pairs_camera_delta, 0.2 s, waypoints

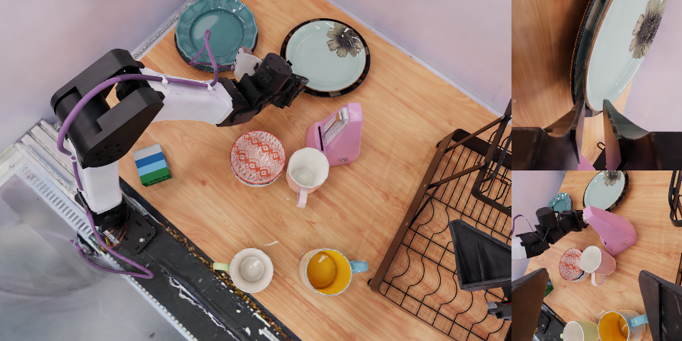R 270 80 397, 0 -85 53, 80 32 51, 86. L 105 -206 790, 46 -49 74, 35 -67 -65, 18. Camera 763, 0 -25 -97

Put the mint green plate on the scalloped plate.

R: position x=+0 y=+0 z=+0 rotation rx=+0.0 ry=+0.0 rz=-0.1 | L: position x=+1 y=+4 z=+2 rotation rx=-0.9 ry=+0.3 rz=+0.9 grip=-1
